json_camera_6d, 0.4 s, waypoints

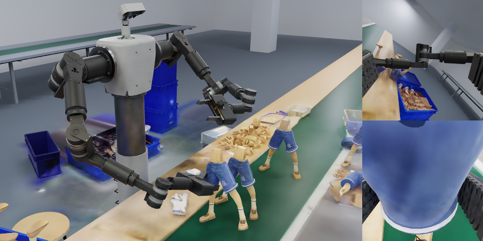R 122 266 1606, 66 14 74, 69 28 -67, 63. L 99 -44 1640, -74 4 -67, -42 -81 41, 80. Camera 1000, 0 -94 -34
{"right": {"position": [0.122, 0.266, 1.606], "rotation": [0.297, -0.950, -0.091, 0.687, 0.279, -0.671], "gripper": 0.063}, "left": {"position": [0.099, -0.044, 1.640], "rotation": [0.522, -0.589, -0.616, -0.422, -0.807, 0.414], "gripper": 0.080}}

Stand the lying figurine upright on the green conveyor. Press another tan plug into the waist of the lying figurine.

{"right": {"position": [0.126, 0.292, 1.636], "rotation": [0.407, -0.867, -0.287, 0.672, 0.497, -0.548], "gripper": 0.023}, "left": {"position": [0.098, -0.042, 1.640], "rotation": [0.522, -0.584, -0.622, -0.414, -0.811, 0.413], "gripper": 0.080}}
